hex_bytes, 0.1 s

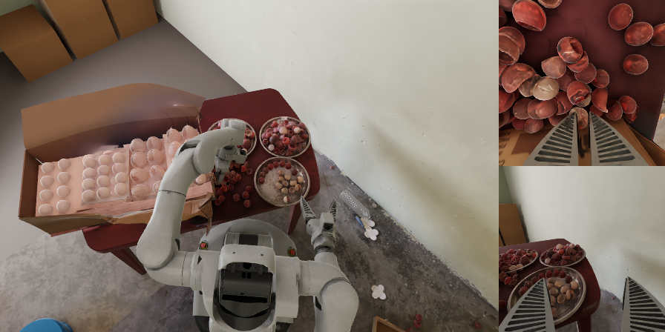R 300 1127 494, 9 35 93, 100 0 -9, 119. L -123 1294 662, -24 95 -22, 18 -18 -97, 16. Camera 1328, 2 87 50, 100 -2 0

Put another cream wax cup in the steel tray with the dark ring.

80080080080080080001C80E82E74482285F808E48
